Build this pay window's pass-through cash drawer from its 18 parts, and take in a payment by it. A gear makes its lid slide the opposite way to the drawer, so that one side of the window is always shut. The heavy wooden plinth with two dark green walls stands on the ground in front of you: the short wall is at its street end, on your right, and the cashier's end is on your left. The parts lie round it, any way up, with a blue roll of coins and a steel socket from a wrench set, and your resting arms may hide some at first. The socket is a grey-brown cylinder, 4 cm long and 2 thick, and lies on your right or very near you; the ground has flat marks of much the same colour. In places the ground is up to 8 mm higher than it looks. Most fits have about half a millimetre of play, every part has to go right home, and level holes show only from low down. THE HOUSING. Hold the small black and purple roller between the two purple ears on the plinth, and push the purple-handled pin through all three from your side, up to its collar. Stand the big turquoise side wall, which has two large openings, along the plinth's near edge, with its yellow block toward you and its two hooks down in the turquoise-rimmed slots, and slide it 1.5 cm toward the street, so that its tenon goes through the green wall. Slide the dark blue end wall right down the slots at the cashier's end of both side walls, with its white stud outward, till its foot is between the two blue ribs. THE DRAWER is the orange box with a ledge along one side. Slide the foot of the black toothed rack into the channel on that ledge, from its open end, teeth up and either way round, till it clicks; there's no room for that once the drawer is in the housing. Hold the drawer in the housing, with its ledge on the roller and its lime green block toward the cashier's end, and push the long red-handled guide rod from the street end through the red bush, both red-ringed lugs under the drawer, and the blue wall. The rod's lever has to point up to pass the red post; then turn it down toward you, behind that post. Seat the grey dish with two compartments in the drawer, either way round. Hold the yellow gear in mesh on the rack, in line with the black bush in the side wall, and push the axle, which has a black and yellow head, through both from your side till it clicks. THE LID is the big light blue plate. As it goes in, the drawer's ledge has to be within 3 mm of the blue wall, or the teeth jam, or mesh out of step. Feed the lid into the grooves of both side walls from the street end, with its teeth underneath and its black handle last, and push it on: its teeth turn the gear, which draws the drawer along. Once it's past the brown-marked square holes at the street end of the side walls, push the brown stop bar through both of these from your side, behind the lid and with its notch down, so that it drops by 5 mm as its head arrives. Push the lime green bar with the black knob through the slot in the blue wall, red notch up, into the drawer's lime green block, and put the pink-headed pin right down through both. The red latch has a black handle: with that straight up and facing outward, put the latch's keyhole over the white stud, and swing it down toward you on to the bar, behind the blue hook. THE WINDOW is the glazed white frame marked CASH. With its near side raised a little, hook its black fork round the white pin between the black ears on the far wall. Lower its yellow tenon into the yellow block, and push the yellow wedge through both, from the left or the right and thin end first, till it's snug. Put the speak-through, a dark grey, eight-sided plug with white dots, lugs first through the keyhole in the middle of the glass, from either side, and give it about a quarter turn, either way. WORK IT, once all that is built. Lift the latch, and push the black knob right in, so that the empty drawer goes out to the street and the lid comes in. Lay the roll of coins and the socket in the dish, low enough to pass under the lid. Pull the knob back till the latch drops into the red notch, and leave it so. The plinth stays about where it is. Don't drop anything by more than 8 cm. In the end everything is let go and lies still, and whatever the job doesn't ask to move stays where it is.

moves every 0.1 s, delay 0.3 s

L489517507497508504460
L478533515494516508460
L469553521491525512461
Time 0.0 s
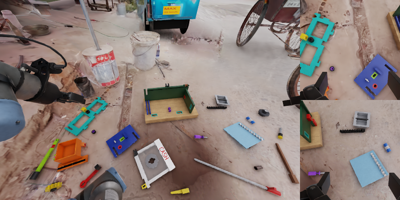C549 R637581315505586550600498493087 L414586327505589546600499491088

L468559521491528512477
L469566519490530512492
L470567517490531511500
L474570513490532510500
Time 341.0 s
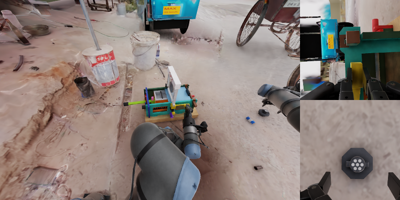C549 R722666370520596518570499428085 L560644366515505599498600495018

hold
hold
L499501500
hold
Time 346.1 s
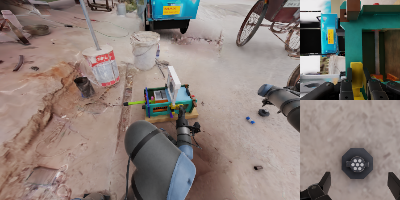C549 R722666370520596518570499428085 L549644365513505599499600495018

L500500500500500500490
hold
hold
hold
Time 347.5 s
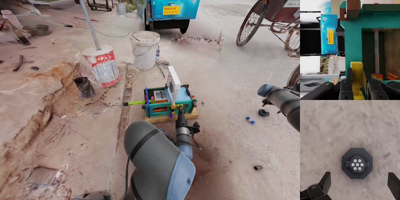C549 R722666370520596518570499428085 L548644364514505599499600495018

hold
L499500500
L497500500500499499490
L496499500
L494499500499498499490
L500500500500500500490
hold
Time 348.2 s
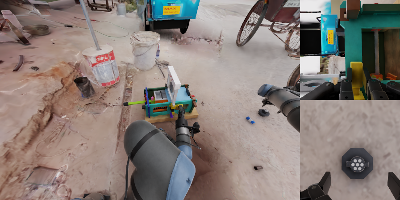C549 R722666370520596518570499428085 L548644364514505599500600495018

hold
hold
hold
L500500501
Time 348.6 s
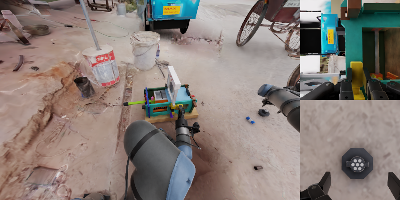C549 R722666370520596518570499428085 L548644364513505599500600495018

hold
L499500501
L497500501
L496500501
L495500501
L500500500
L500500500500500500490
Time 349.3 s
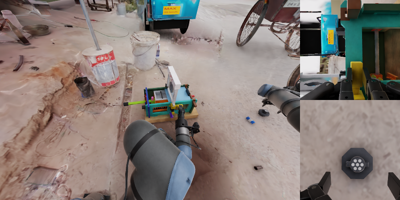C549 R722666370520596518570499428085 L548644364514505599500600495018

L501500501
hold
hold
hold
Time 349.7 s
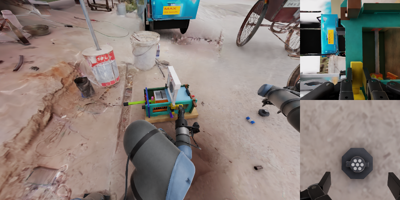C549 R722666370520596518570499428085 L548644364514505599500600495018

hold
L500500500500500500514
L500500500500500500514
L500500500500500500514
L500500500500500500507
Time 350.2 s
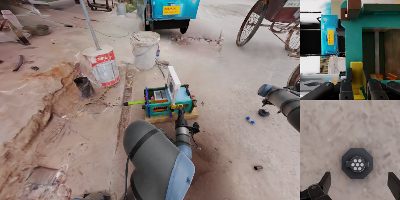C549 R722666370520596518570499428085 L548644364515505599500600495018

hold
hold
L508500501
L516500502
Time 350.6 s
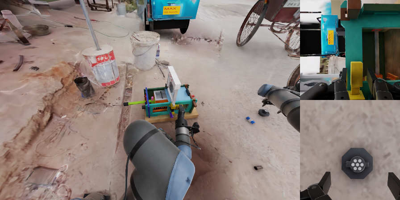C549 R722666370520596518570499428085 L548644364515505599500600495032

L522500503
L521500504
L516500505
L510500506
L504500504500500500468
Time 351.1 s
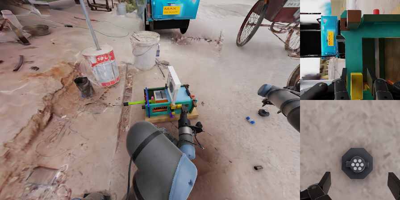C549 R722666370520596518570499428085 L553644365515505599500600495032

L501500502500500500468
L500500501500500500469
L499500501500500500485
hold
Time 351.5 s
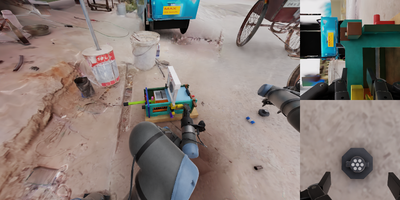C549 R722666370520596518570499428085 L557644367515505599500600495023

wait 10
L500499498
L499499497
L498499496
L499499496
L499499496
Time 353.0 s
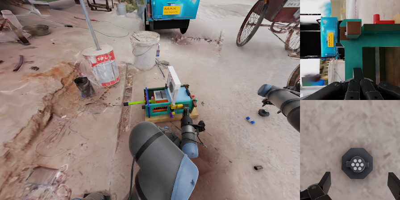C549 R722666370520596518570499428085 L556644367515505599500600495000

L499499496
L499499496
L499499496
L499499496
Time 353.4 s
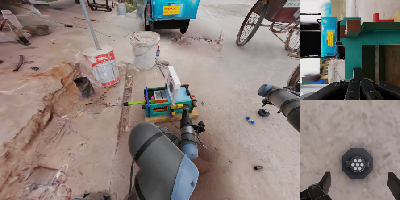C549 R722666370520596518570499428085 L556644366515505599500600495000

L499499496
L499499496
L499499496
L499499496
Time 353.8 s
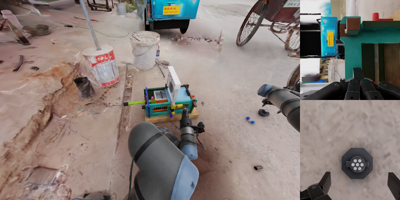C549 R722666370520596518570499428085 L555644365515505599500600495000

L499498496
L499498495
L499499495
L499499496
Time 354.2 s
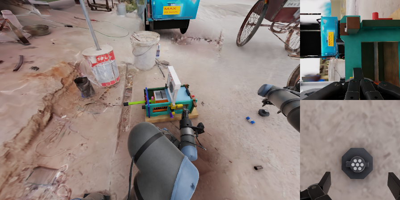C549 R722666370520596518570499428085 L554644364515505599500600495000

L499499496
L499499496
L499499496
L499499496
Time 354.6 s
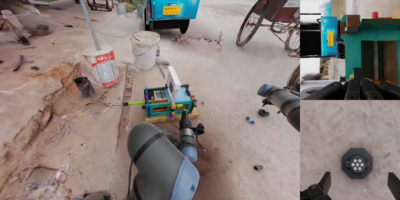C549 R722666370520596518570499428085 L553644362515505599500600495000

L499499496
L499499495
L498499496
L499499496
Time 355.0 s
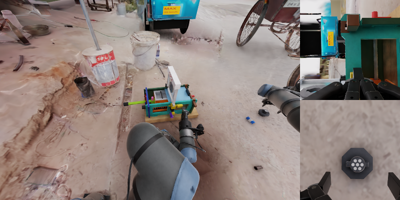C549 R722666370520596518570499428085 L553644361515505599500600495000

L499499496
L499499496
L498499496
L499499496
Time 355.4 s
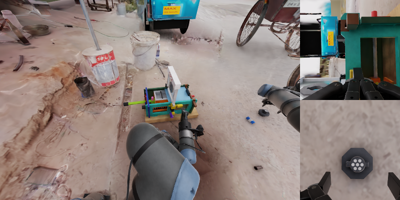C549 R722666370520596518570499428085 L552644360515505599500600495000

L499499496
L499499496
L499499496
L499498496
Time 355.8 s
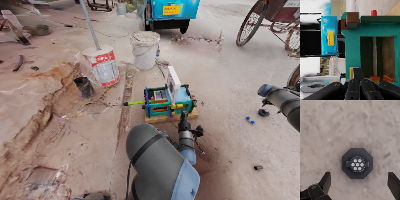C549 R722666370520596518570499428085 L551644359515505599500600495000

L499498495
L498499496
L499499496
L499499496
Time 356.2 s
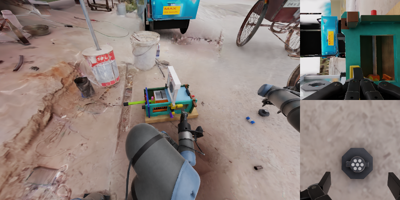C549 R722666370520596518570499428085 L551644358515505599500600495000

L499499496
L499499497
hold
hold
